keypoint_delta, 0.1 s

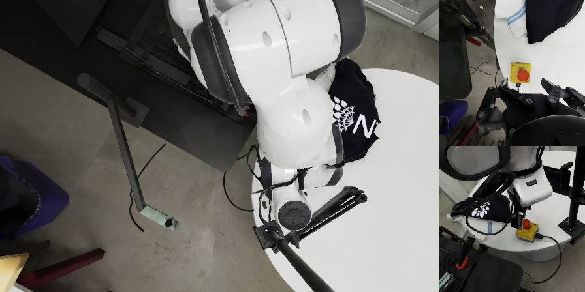R 192 1027 -31, 9 98 17, 85 1 -52, 88. Camera 1152, 0 100 9, 100 0 0

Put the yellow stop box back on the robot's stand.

R499526502508501498496499496
